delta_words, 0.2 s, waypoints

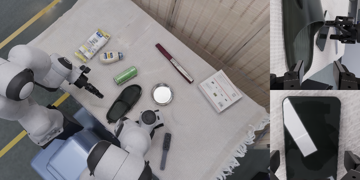R 58 1435 151, 0 100 0, 29 0 -96, 85. L -203 1339 306, 74 44 -52, 35 -90 -25, 40. Camera 1460, 0 97 24, 100 0 0

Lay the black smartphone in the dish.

R down 9 away 1 tipaway 0 close 1 L open 1
